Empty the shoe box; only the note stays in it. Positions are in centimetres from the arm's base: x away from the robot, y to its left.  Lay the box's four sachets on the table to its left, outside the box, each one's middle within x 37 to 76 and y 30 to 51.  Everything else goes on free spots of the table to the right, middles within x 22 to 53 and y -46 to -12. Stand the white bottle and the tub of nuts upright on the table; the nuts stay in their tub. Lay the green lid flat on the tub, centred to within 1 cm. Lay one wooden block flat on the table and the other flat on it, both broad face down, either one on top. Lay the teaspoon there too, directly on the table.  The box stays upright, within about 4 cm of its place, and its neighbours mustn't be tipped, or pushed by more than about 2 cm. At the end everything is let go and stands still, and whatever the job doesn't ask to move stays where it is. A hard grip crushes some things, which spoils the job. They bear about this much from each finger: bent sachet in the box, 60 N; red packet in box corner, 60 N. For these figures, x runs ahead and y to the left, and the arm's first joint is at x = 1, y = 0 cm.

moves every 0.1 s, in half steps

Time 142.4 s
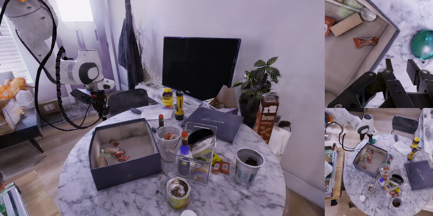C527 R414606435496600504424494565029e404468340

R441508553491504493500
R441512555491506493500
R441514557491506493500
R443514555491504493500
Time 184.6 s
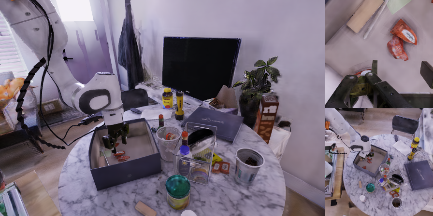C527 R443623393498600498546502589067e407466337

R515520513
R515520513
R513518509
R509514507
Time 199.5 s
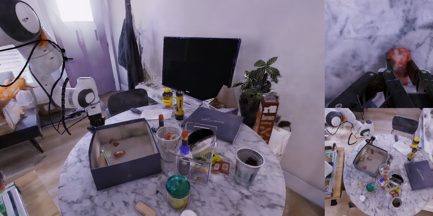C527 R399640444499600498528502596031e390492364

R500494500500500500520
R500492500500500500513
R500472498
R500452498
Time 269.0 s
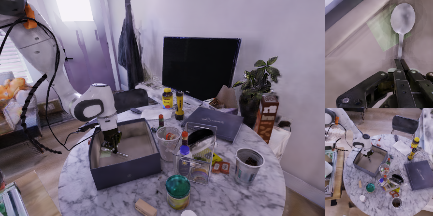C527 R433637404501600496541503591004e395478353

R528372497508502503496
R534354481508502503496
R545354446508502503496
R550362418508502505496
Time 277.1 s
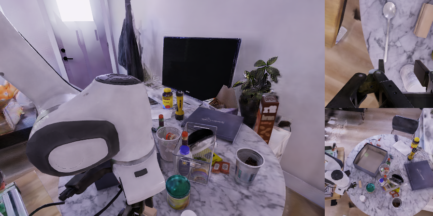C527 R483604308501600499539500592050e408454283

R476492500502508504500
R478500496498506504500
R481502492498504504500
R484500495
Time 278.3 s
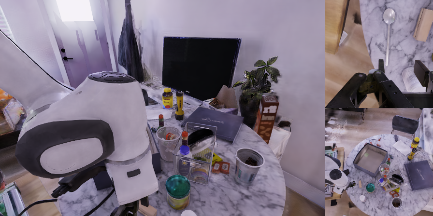C527 R480604307500600500541500591050e405455278

hold
hold
hold
hold
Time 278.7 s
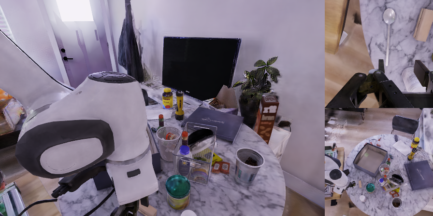C527 R480604307500600500541500591050e405455278

hold
hold
hold
hold
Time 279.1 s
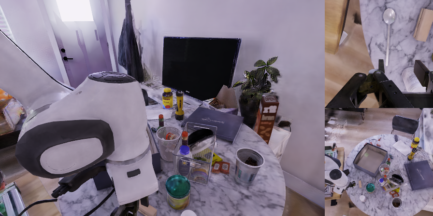C527 R480604307500600500541500591050e405455278

done
